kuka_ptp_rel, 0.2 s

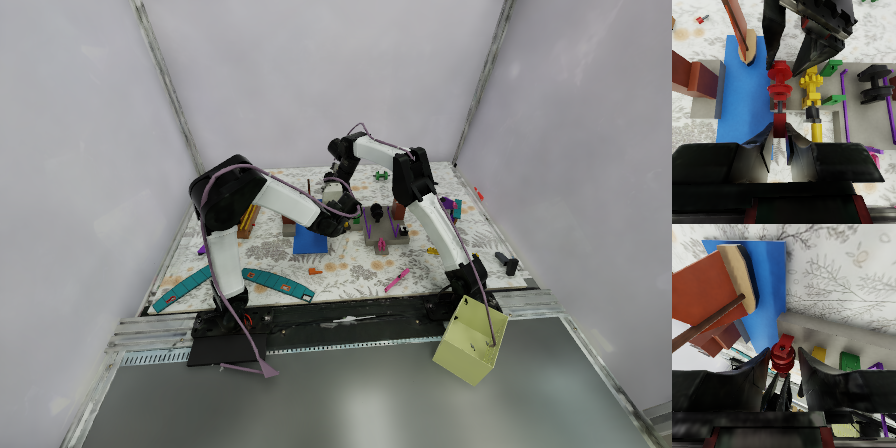R joints 30 148 138 -68 -19 34, 402 26 59, 1 39 -92, -2 -92 -39, 44. L joints -59 99 50 -1 -45 -41, 294 32 66, 85 -1 -52, -1 -100 1, 20. Camera -381 67 707, 73 -6 -69, -8 -100 0

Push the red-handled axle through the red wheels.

R: GRIP(43.5)
L: PTP_REL {A1 0.44, A2 0.37, A3 0.38, A4 0.32, A5 0.29, A6 0.53}
L: GRIP(0.0)
